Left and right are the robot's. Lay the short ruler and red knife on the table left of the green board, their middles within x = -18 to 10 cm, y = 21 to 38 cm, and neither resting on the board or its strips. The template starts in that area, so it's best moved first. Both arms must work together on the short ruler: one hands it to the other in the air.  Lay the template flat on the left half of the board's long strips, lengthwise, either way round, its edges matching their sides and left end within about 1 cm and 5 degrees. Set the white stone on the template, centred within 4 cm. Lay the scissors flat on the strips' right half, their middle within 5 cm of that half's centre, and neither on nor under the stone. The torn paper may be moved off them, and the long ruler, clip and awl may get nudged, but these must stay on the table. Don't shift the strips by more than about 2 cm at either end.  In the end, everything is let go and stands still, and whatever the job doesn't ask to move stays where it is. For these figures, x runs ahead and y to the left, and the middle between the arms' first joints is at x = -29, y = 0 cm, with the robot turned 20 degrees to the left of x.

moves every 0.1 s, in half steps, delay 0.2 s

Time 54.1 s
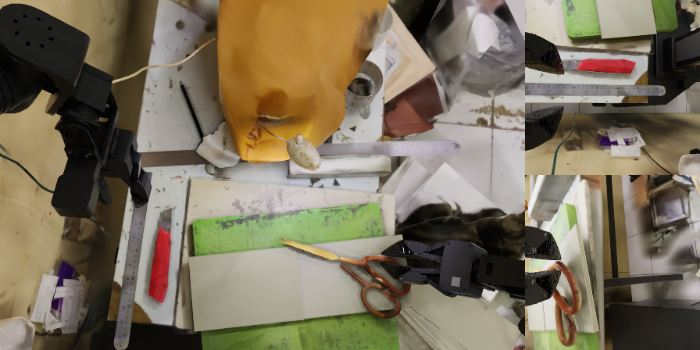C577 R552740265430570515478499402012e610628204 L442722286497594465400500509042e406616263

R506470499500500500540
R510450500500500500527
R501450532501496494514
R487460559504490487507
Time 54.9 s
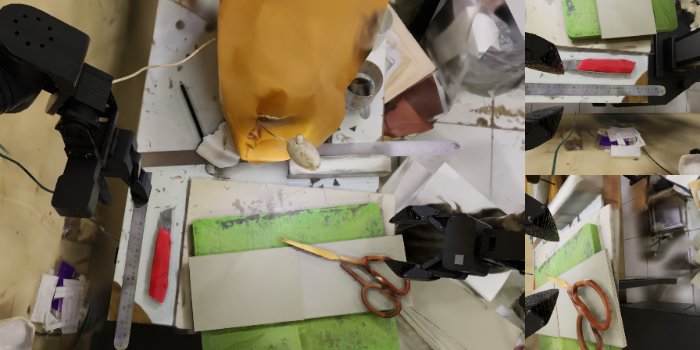C577 R552731273435575512483501402061e611623204 L442722286497594465400500509042e406616263

R479486552505492491500
R486494553504492489500
R487502561502492486500
R475494573504490487500
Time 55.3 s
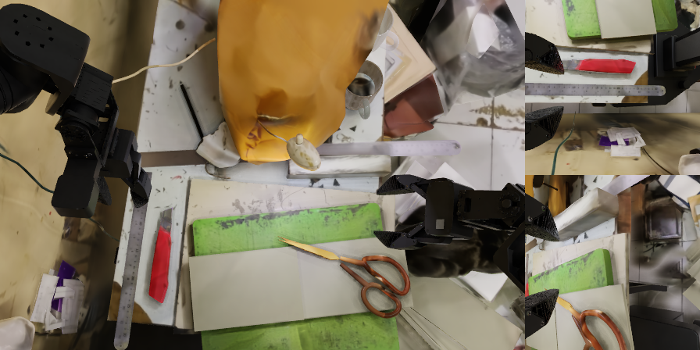C577 R548729284442581509489503401061e608623213 L442722286497594465400500509042e406616263

R486494553503494491500
R492500544501496492500
R496506539501496492500
R490504540503496493500
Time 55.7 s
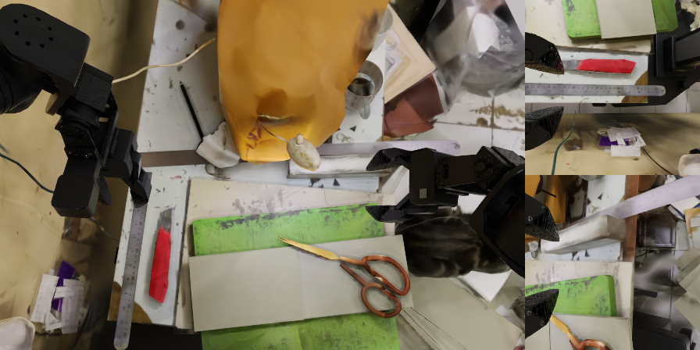C577 R544729295448585507495505400061e603625223 L442722286497594465400500509042e406616263

R495502531
R496502525501498496500
R497500523
R497500519
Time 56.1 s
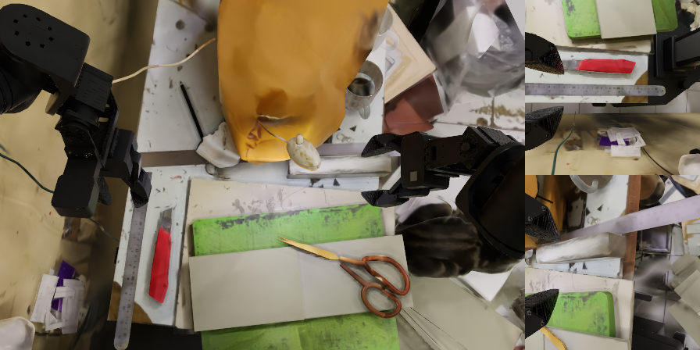C577 R543731301451587506497506400061e599626228 L442722286497594465400500509042e406616263

R500500516500498498500
R498500514
R498500516502498498500
R498500514
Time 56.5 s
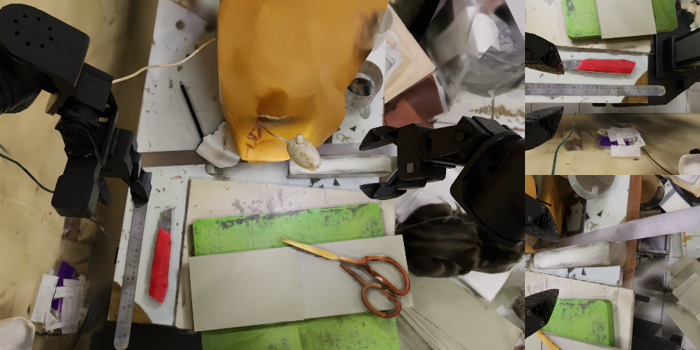C577 R542731304452587505498505400061e596627231 L442722286497594465400500509042e406616263

R500498510
R501498506
R501498504
hold
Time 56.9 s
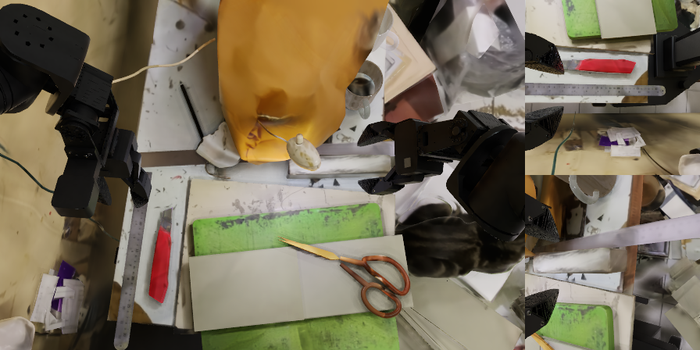C577 R541731306452588506499506400061e595627232 L442722286497594465400500509042e406616263

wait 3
R488524504
R479544505
R475548498
R483542496
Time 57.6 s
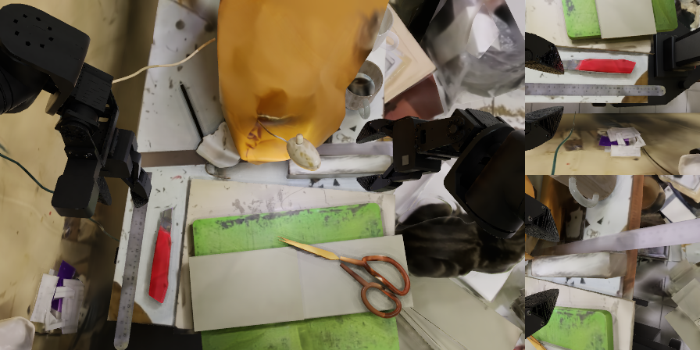C577 R540733307453588506499507400061e594628233 L442722286497594465400500509042e406616263

R486534498
R487530496
R493520495
R495518497
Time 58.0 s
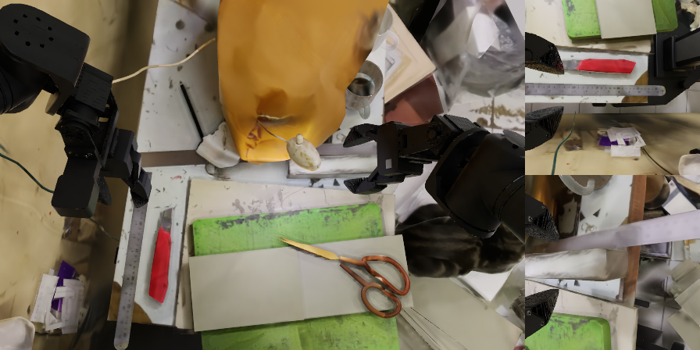C577 R536741308452588506499507400061e589633236 L442722286497594465400500509042e406616263

R494516499
R493516497
R493516497
R495516497
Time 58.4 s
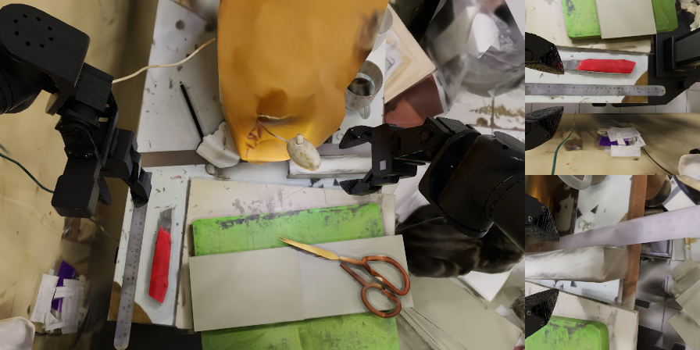C577 R535743308453588506499506400061e587635237 L442722286497594465400500509042e406616263

R493514497
R495514497
R497510496
R499506496
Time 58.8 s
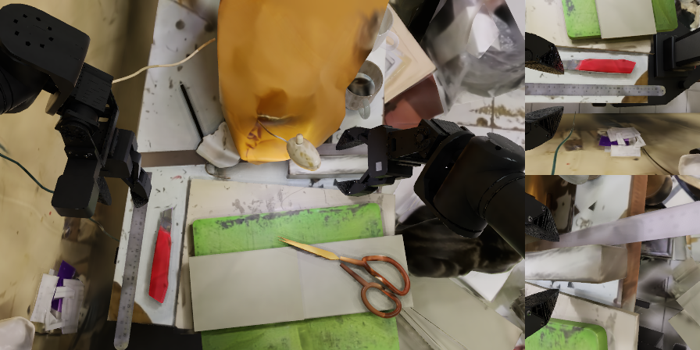C577 R534746308453588506499506400061e586636237 L442722286497594465400500509042e406616263

R500504498
hold
R500502498
R501502496
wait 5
R500500500500500498460
R500500500500500498460
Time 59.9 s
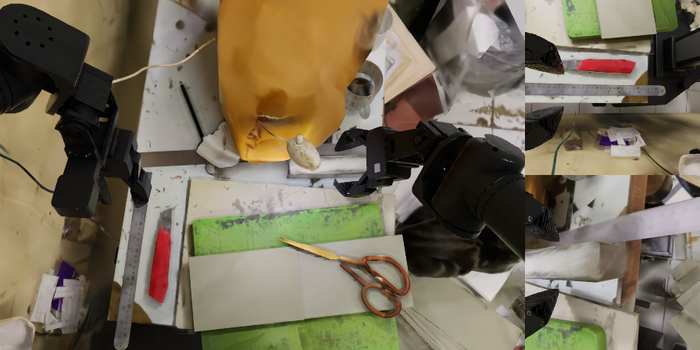C577 R533746307453588506499506400061e585636238 L442722286497594465400500509042e406616263

R498498502500500500460
R498500500500500500463
R498500500500500500462
R498500500500500500462
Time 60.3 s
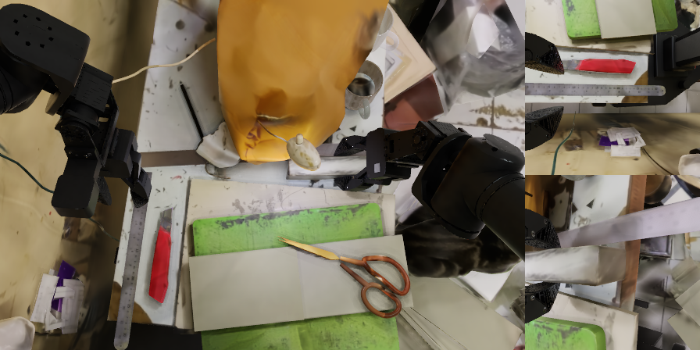C577 R534747308453588506499506400038e585636238 L442722286497594465400500509042e406616263

R514496496
R529492492
R539476492
R538460498
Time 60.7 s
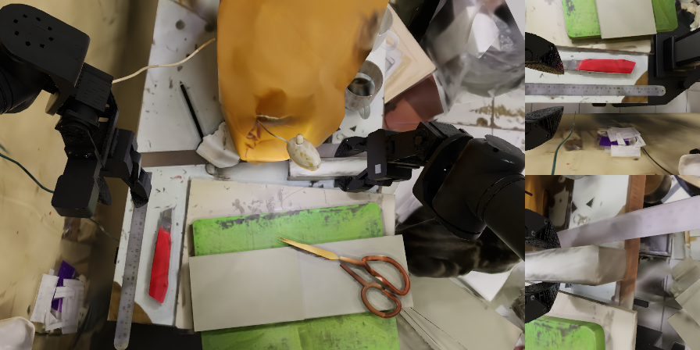C577 R535747306453588505499506400038e587636237 L442722286497594465400500509042e406616263

R518432487
R500414472
R477428457505496503490
R463446455505494503490
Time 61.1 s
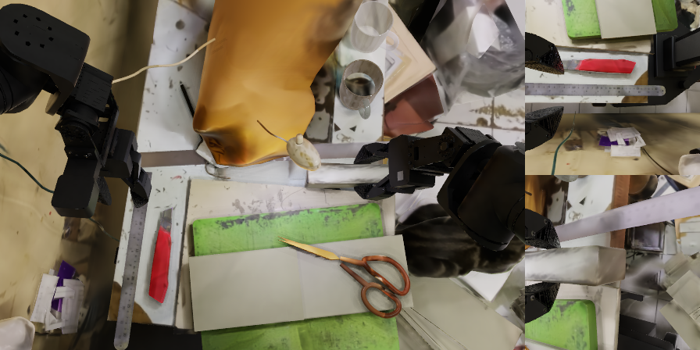C577 R542740301455589504499504400038e594631232 L442722286497594465400500509042e406616263

R458460448502494502490
R456470448502494502490
R452476451505494503490
R452482449505492503490
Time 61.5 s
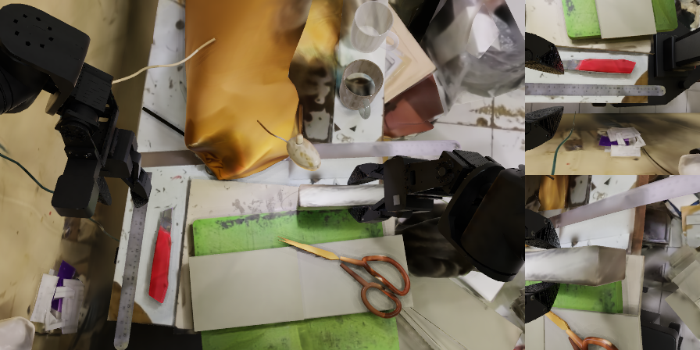C577 R537732290454589503501505400038e601624225 L442722286497594465400500509042e406616263

R467486467504494501490
R461486469
R454486464504496501490
R440486450503492504490
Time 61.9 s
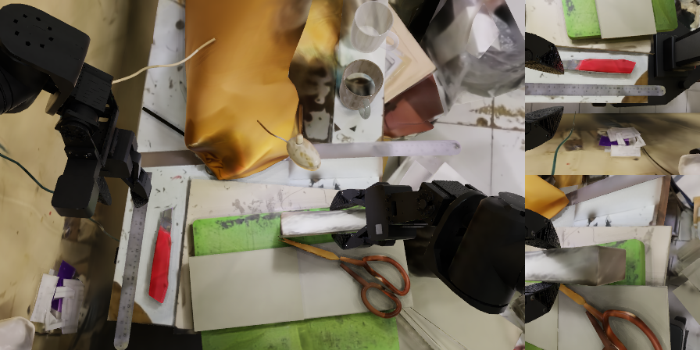C577 R529731279454589503505506400038e604623222 L442722286497594465400500509042e406616263

R456488466503494504490
R455492470
R449494467502498502490
R432492454500494502490
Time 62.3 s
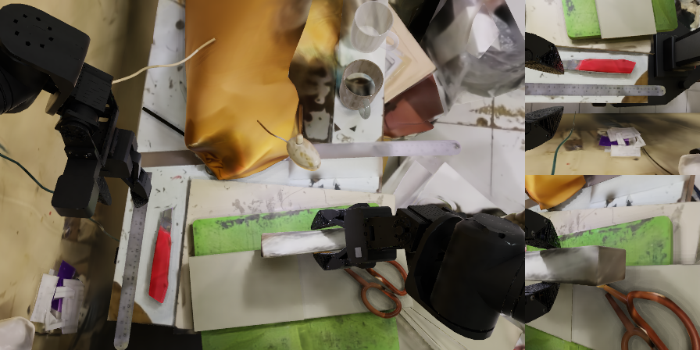C577 R521730271454589502508507401038e604623222 L442722286497594465400500509042e406616263

R448492465500494502490
R449492471e489518508
R443496470502498502490e486524512
R423492459503494506490
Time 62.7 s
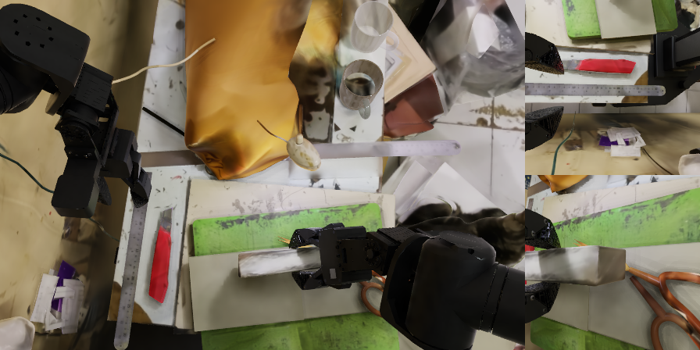C577 R512730264453589501510506401038e602625224 L442722286497594465400500509042e406616263

R443490470503494506490
R450494475
R450498479
R443496472501496504490
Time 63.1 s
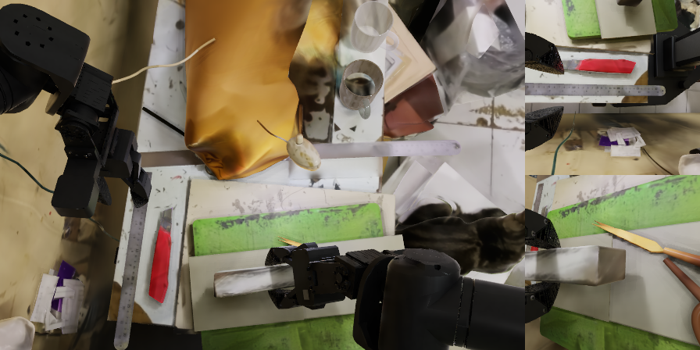C577 R502731256453588500512506401038e599629226 L442722286497594465400500509042e406616263

R454496479
R473494492
R479502497
R484510500
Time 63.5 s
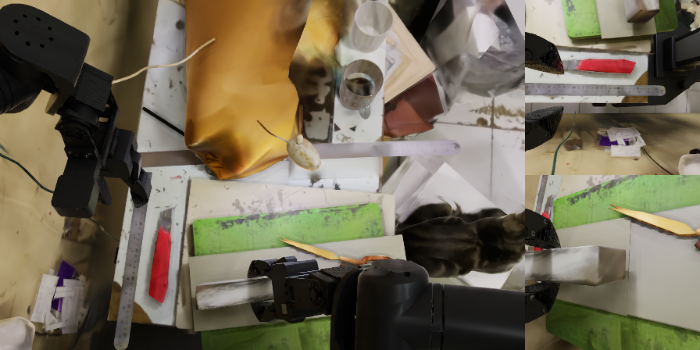C577 R495732251453589500513507401038e594633230 L442722286497594465400500509042e406616263

R486512502
R488508504
R491506505
R493506507
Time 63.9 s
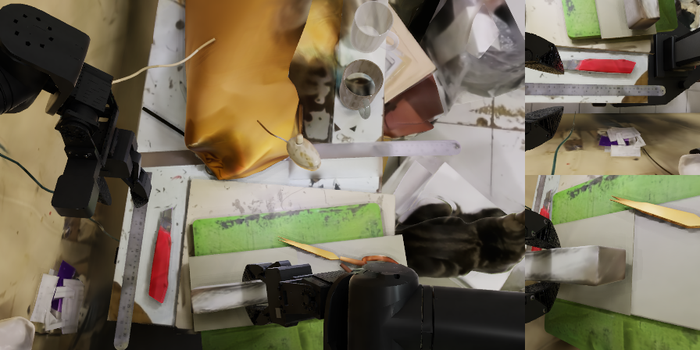C577 R493735250453588500513506401038e593635231 L442722286497594465400500509042e406616263

R493506507
R493506505
R493506505
R495500505
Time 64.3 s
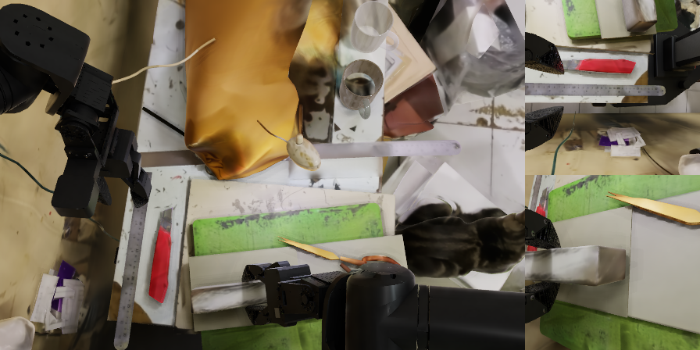C577 R492737250453588500513507401038e592637231 L442722286497594465400500509042e406616263

R493496507
R493494507
R493494507
R493494507
R495494507
R495496507
R497496507
